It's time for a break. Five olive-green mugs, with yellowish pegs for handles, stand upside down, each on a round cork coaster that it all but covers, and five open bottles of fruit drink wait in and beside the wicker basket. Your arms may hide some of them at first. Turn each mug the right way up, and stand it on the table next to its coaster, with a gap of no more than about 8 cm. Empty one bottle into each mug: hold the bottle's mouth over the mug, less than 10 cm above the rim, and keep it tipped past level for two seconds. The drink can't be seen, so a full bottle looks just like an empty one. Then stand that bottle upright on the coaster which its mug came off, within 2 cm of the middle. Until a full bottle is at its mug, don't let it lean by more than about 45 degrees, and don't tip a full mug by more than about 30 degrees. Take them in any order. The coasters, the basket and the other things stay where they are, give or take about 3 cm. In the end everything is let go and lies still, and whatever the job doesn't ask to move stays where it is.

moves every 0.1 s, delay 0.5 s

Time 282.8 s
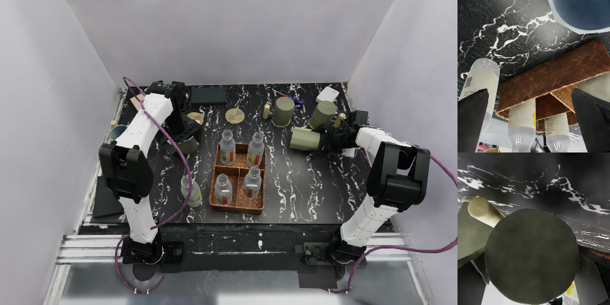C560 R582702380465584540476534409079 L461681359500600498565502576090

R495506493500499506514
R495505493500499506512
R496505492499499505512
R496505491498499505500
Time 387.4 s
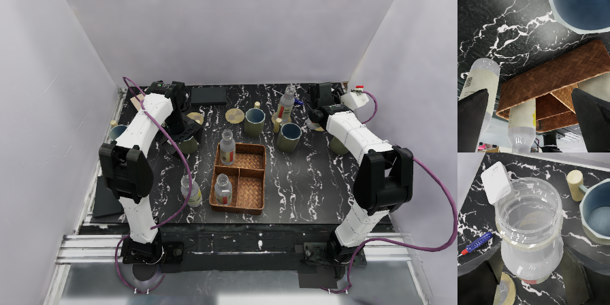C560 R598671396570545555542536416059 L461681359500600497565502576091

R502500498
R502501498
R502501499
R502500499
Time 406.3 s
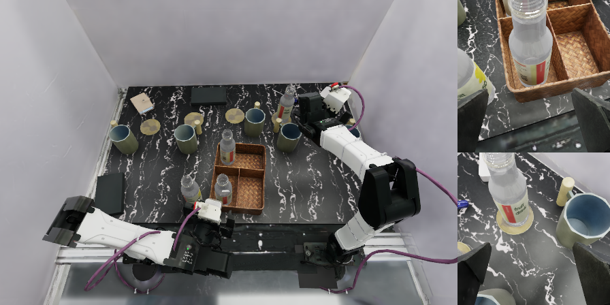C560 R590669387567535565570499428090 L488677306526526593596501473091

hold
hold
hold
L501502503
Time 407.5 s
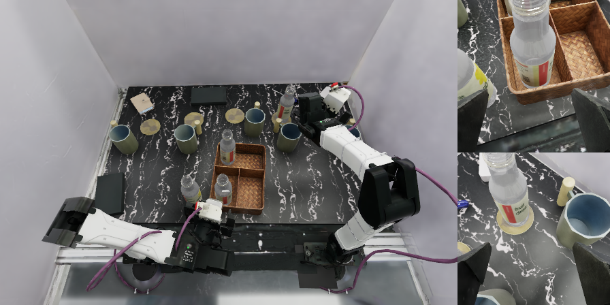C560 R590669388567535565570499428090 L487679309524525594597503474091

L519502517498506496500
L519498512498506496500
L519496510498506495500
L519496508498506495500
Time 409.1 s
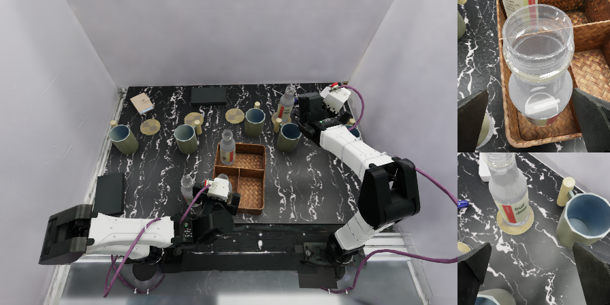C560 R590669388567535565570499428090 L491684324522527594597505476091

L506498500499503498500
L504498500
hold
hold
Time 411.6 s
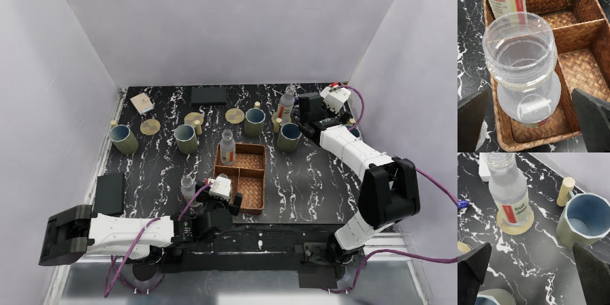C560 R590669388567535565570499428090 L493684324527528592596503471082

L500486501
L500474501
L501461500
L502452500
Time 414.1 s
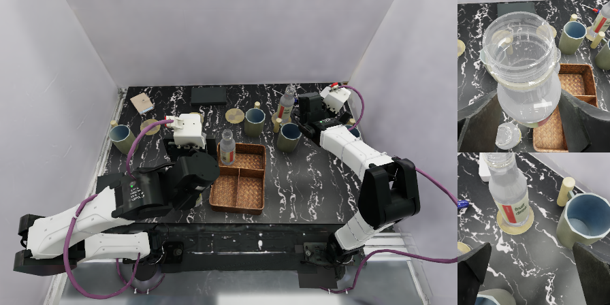C560 R590669388567535565570499428090 L476626334502527596600496499059

L468514522498487498490
L472520524498488497490
L475525526497489498490
L478526528497490497490
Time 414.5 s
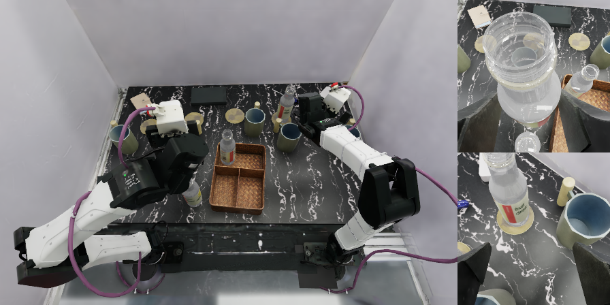C560 R590669388567535565570499428090 L461626341480528594598498521059

L480526529498490496490
L483529531498490495490
L484533532498491495490
L485535533498491494490
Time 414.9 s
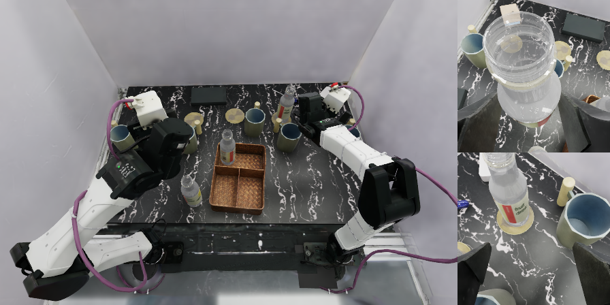C560 R590669388567535565570499428090 L448629347462529588591496541059

L485535533499491492490
L486535534500490491490
L486535535501490490490
L486537535501490489490
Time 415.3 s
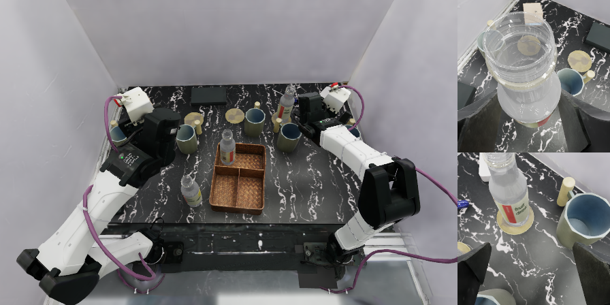C560 R590669388567535565570499428090 L438636353449532580583495555059

L486538534501490489490
L487539534502491488490
L488539534502491488490
L488538535503491487490
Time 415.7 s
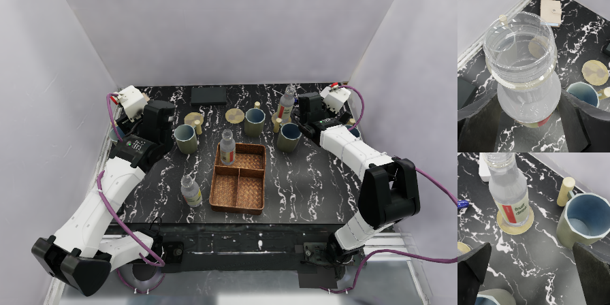C560 R590669388567535565570499428090 L430644361440536571574492566059

L488538535503491487490
L487534536504491486490
L488527536506492486490
L493515531508495488490
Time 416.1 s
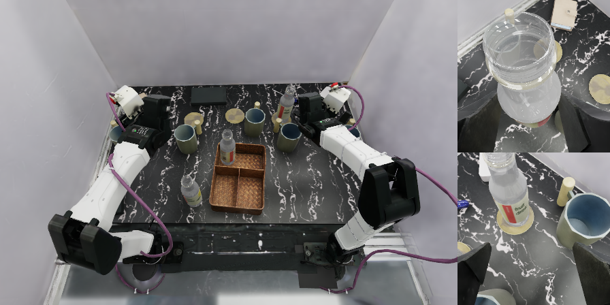C560 R590669388567535565570499428090 L423654369434541563564488576059

L494510529508496490490
L496508526507498491490
L495507526506498492490
L495508524505498493490
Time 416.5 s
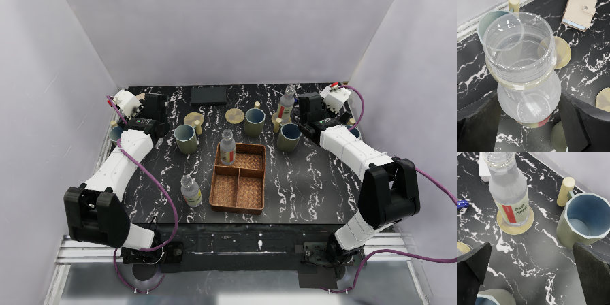C560 R590669388567535565570499428090 L417666376431549553553485584059

L498507518504499494490
L499504517504500495490
L498503515504501495490
L496502516504501496490
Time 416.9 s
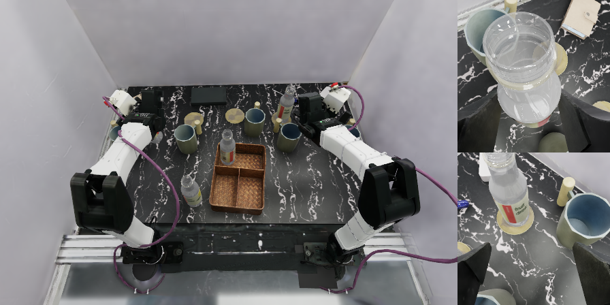C560 R590669388567535565570499428090 L414670382431551551547478586059

L496503516503501496490
L496503517503501496490
L498503517503501496490
L499502514503501497490
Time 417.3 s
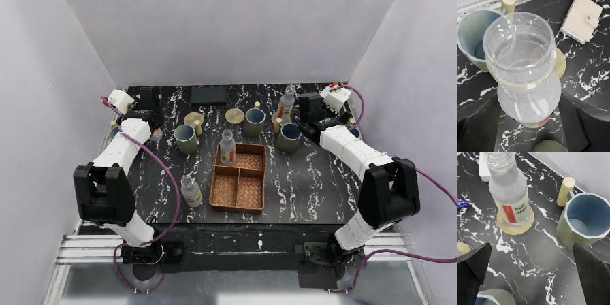C560 R590669388567535565570499428090 L412672384431553549544477587059

L501501511503502497490
L503500510503502497490
L503500510503502497490
L502500509503502498490
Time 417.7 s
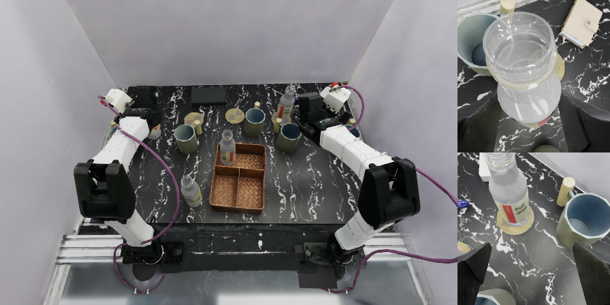C560 R590669388567535565570499428090 L410672386431554549542476587059

L502500509503502498490
L501501506
L501501503
hold
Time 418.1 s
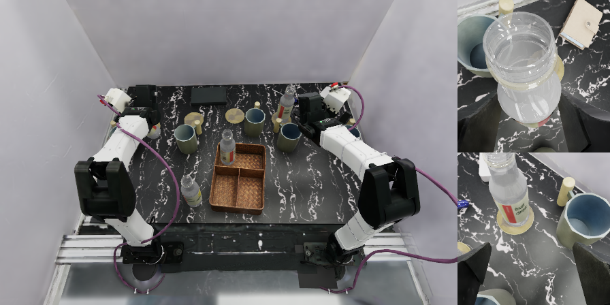C560 R590669388567535565570499428090 L410673387431554549542475587059

hold
hold
L500501499
L500501499
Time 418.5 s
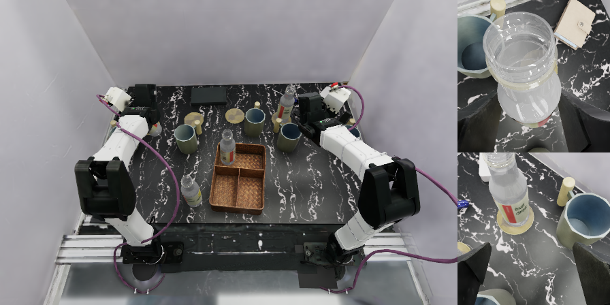C560 R590669388567535565570499428090 L410672389433554551543472586059

L499501499
L500501499
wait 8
L499507498501500494490
L498513498503500487490
L498519498505500480490
L499523497506499474490
L503520497508500471490
L508514499510501470490
L512506500511501469490
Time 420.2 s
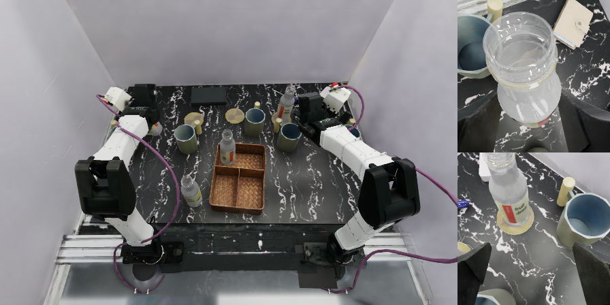C560 R590669388567535565570499428090 L410673390435555552543470585059

L514498501512501469490
L515490502513501468490
L516487501513501468490
L515485499512501468490
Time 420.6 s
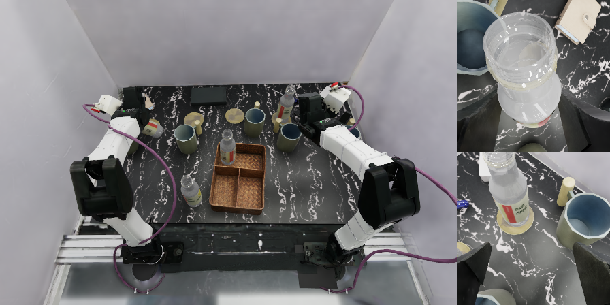C560 R590669388567535565570499428090 L407680389446566552533459585059

L516483498512501468490
L516482498512502468490
L516480498512502467490
L516479497512502467490
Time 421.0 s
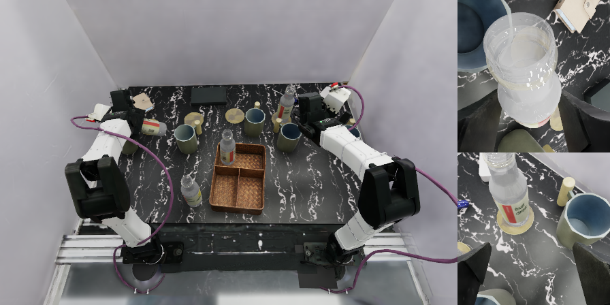C560 R590669388567535565570499428090 L407683390464574556519447582059

L516478497512502467490
L517477497512502467490
L517477497512503467490
L515477498513503467490
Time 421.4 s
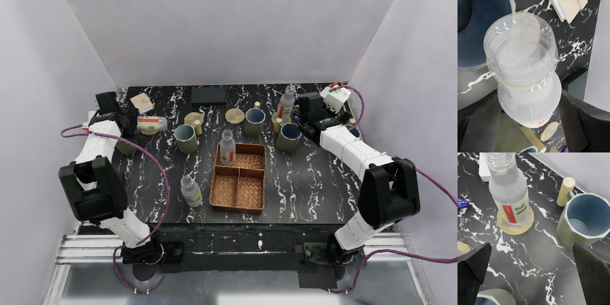C560 R590669388567535565570499428090 L407681390481577562502438578059

L514476499513503467490
L513477499513503469490
L513478500512504471490
L514483500509505478490
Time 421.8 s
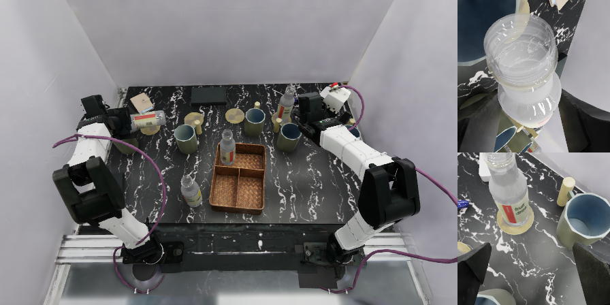C560 R590669388567535565570499428090 L407679389499574567483434573059

L515487500507505483490
L514492499505505488490
L513495499504504490490
L512497498503504492490
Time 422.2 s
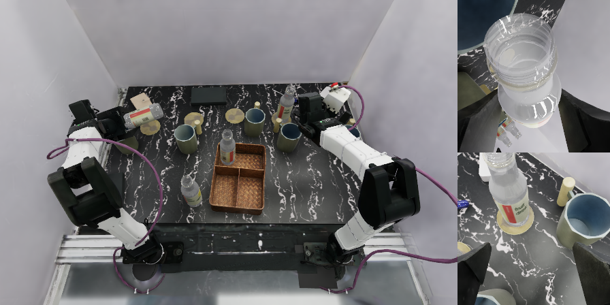C560 R590669388567535565570499428090 L406674389514566574466433566059

L511498498502504492490
L510498498502503493490
L508496499502503495490
L505497499501502497490
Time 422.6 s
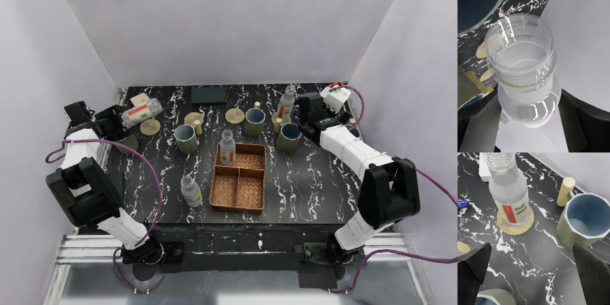C560 R590669388567535565570499428090 L407672390520562576461433564059

L503497499
L501498499
hold
hold
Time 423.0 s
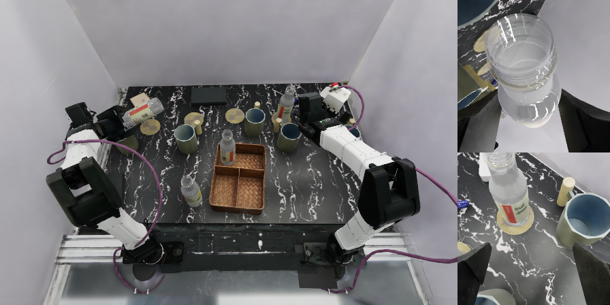C560 R590669388567535565570499428090 L409672390524559577459435564059

hold
hold
hold
hold
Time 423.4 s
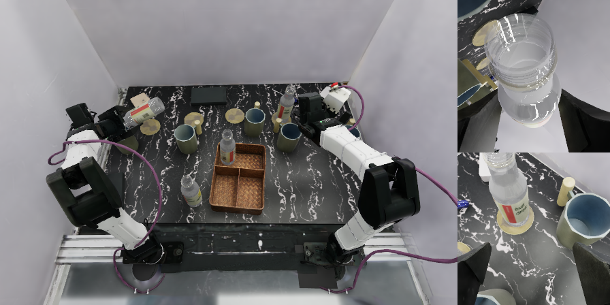C560 R590669388567535565570499428090 L410671389526559577458435564059

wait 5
L498498506499500508490
L497496511498500516490
L496494515498500524490
L496493517498501529490
L497497515497501530490
L496501512495500531490
L493501511495499532490
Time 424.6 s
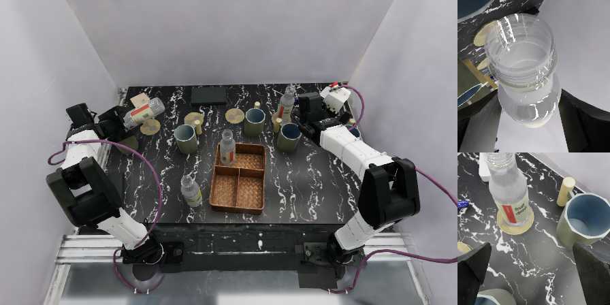C560 R590669388567535565570499428090 L409672389524561576460435565059

L492499512496499532490
L491497512496499533490
L490495512497499533490
L489495513497499533490
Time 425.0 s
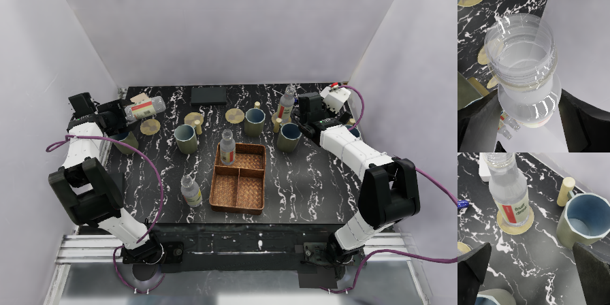C560 R590669388567535565570499428090 L410669393510566575478428566059

L489495513497498533490
L488495513497498534490
L488495514496498534490
L487495515496498534490
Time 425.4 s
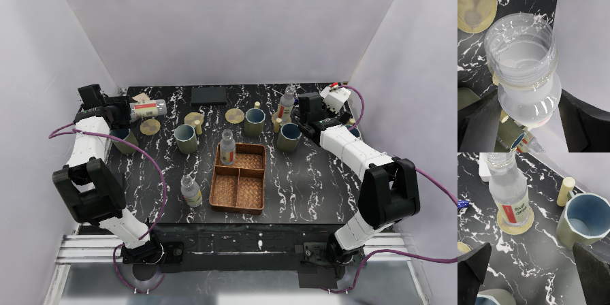C560 R590669388567535565570499428090 L410668396493569572499428569059

L486493517497498534490
L486492517498497535490
L486490517498497535490
L486488518499497535490
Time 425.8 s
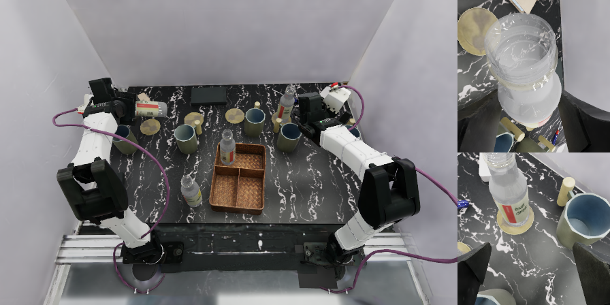C560 R590669388567535565570499428090 L410667397477568570519433572059

L487487519499497535490
L486486519499497535490
L487486518498496535490
L487488517497496535490
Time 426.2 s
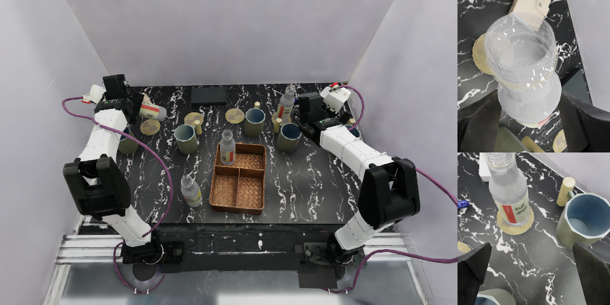C560 R590669388567535565570499428090 L409668399461564567538445575059

L488489516497496534490
L489492516496496534490
L490496514495495534490
L491504511495495529490
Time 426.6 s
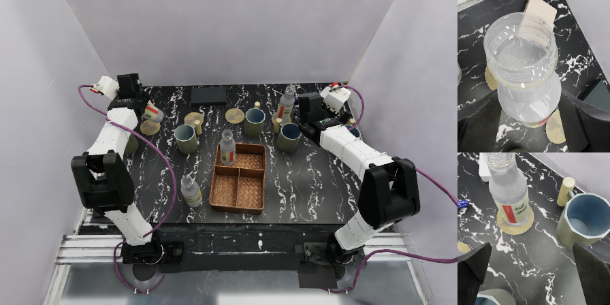C560 R590669388567535565570499428090 L408669403447554565554462575059

L492510507496494524490
L492513502497494518490
L492512500498494515490
L495510499500494511490
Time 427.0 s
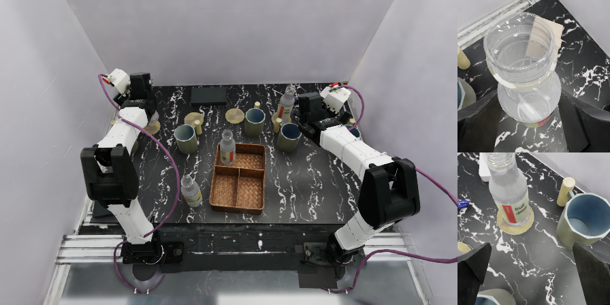C560 R590669388567535565570499428090 L407669407436542564564483575059

L497509499501495509490
L499510499501495506490
L499511499501495505490
L499513499500495504490
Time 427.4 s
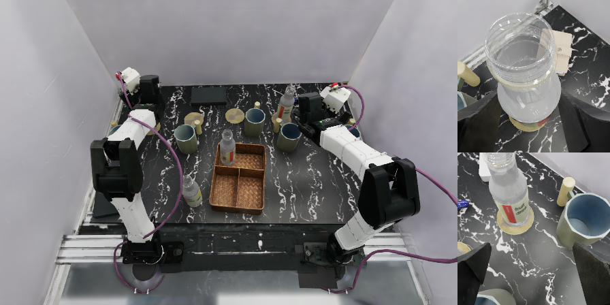C560 R590669388567535565570499428090 L406672409430534563566497575059

L499511498500495504490
L499509497500495504490
L499507496500495504490
L499506496500495504490
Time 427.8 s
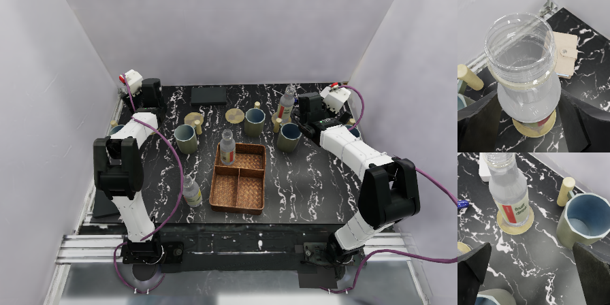C560 R590669388567535565570499428090 L406674410428531563566500575059

L499506497500496504490
L499506497500496504490
L500505497500496504490
L499504497500497503490
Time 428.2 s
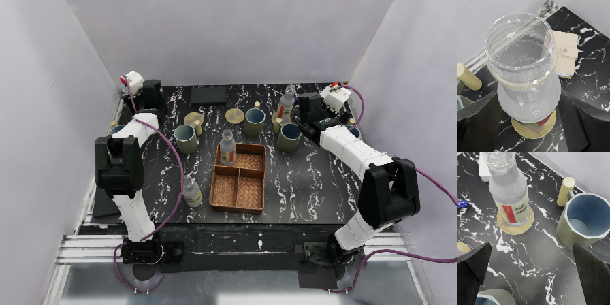C560 R590669388567535565570499428090 L406675410428531562565500576059

L499500498500497502490
L498498499
L498497500
L499498501
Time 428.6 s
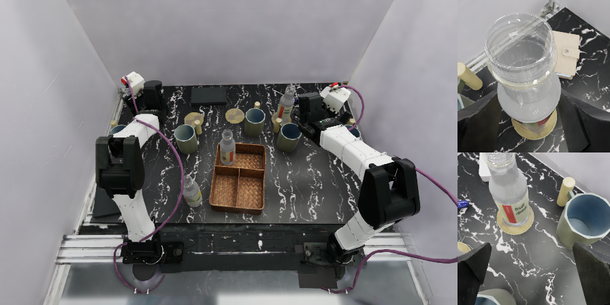C560 R590669388567535565570499428090 L406677410426529561564501577059

L500498501
L500498502
L500498502
L500498502
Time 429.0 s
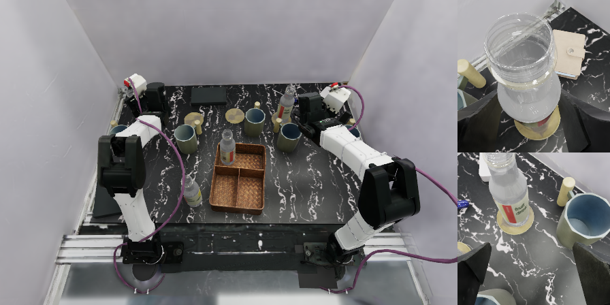C560 R590669388567535565570499428090 L405677409424527559562503578059

L500498502
L500498502
L500498501
hold
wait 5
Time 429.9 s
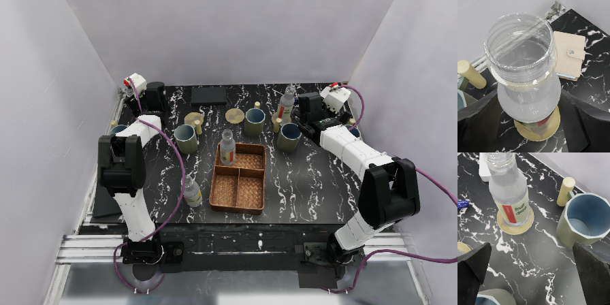C560 R590669388567535565570499428090 L405677409424527559562502579059

hold
L501504501
L501508501
L501511501
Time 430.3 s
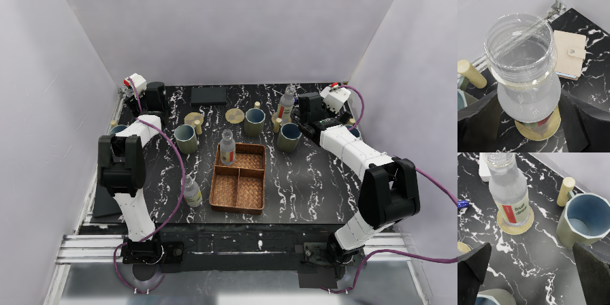C560 R590669388567535565570499428090 L405677409424528559562503579059

L501514501
L500514500
L500516499
L500517498
L500520498
L500520497
L500518497499501500534
L500515497499501500534
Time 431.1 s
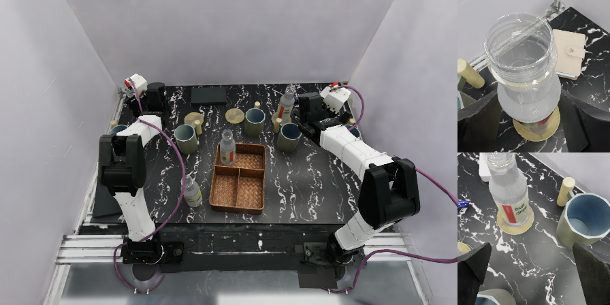C560 R590669388567535565570499428090 L406678410424527559562502578059

L500512497500500500531
L501514495498501500505
L501516494497501500500
L500515494496500500500
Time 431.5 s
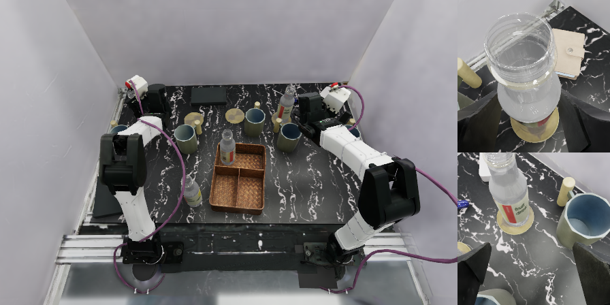C560 R590669388567535565570499428090 L406680410424527560562502578059

L500510497497500500500
L501505499
L500504499
L500504499
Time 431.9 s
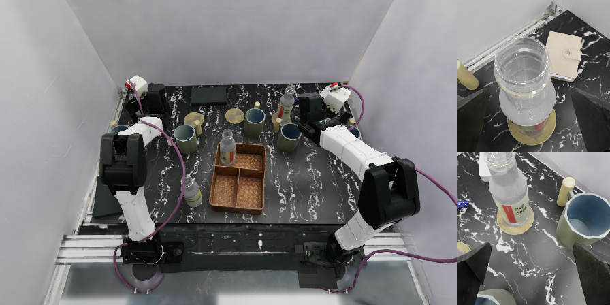C560 R590669388567535565570499428090 L406681410425526560562500578090

L500504499
L500504499
L500503499
hold
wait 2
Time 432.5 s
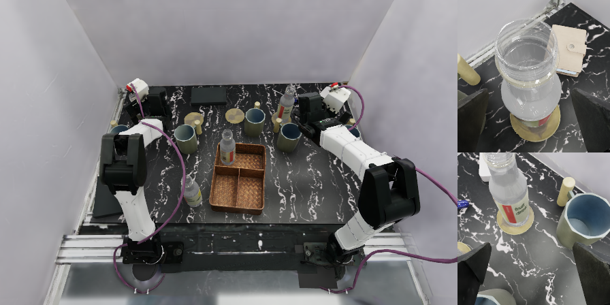C560 R590669388567535565570499428090 L406682409425527560562501578090

L508493493
L515485487
L523476480
L529463475
L530449473505499500500
L528444471506498500500
L526448469506497500500
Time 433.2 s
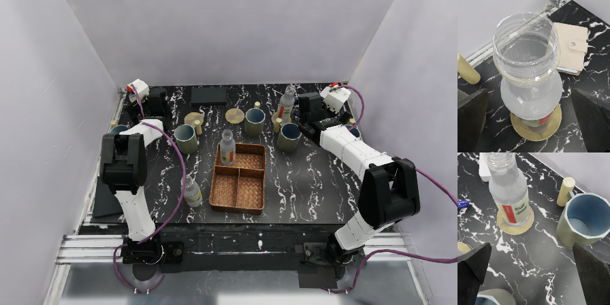C560 R590669388567535565570499428090 L406685409425529559563503578090

L525456467504497500500
L526462466503498501500
L526464465503499501500
L526464465503500501500
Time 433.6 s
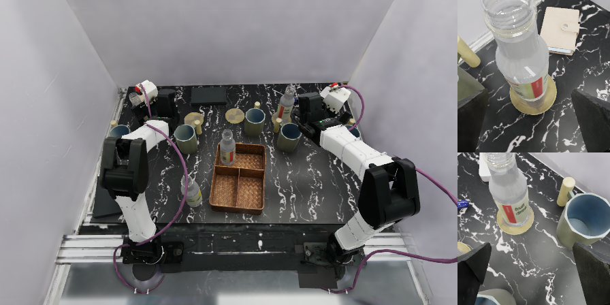C560 R590669388567535565570499428090 L417678403427530562566504575090

L526463465504501501500
L526464465505501501500
L526466464505502501500
L527469464505503501500
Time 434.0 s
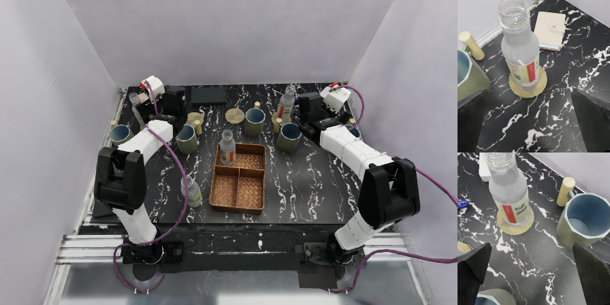C560 R590669388567535565570499428090 L427668396429528564568503574090

L527471464505504501500
L527473464506504501500
L527474464506505501500
L528476465506506501500
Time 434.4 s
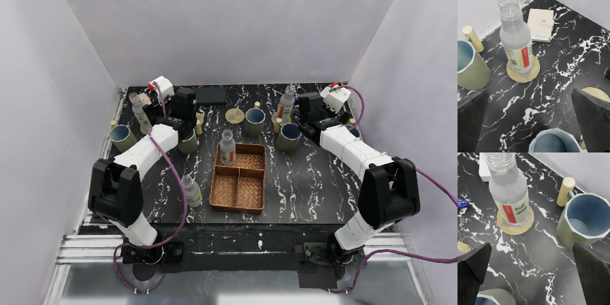C560 R590669388567535565570499428090 L438661389433527569572501569090

L528477465506506501500
L528480465506507501500
L528482465506508501500
L527486466506508501500
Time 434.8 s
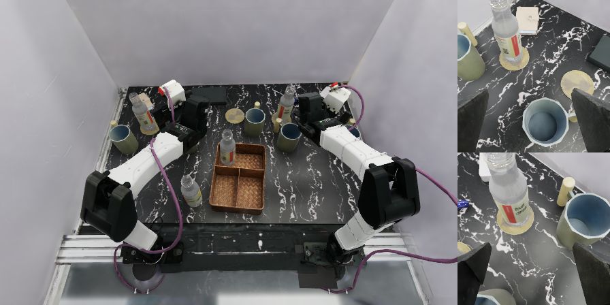C560 R590669388567535565570499428090 L450655380440524576578499562090

L528487467506509501500
L528489469506510500500
L529491470506510499500
L528494470505511499500
